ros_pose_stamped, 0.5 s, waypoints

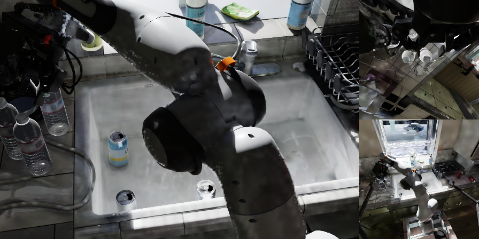R 524 465 234, -42 49 -77, -76 -65 1, 62. Camera -261 239 890, 70 -12 -71, -17 -99 0
pose: {position: {x: 0.5244, y: 0.4653, z: 0.2337}, orientation: {x: -0.852, y: 0.397, z: 0.311, w: 0.141}}
gripper: {position: 0.0618}

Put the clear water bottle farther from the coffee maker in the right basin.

pose: {position: {x: 0.4981, y: 0.4979, z: 0.1887}, orientation: {x: -0.852, y: 0.397, z: 0.310, w: 0.146}}
gripper: {position: 0.0620}
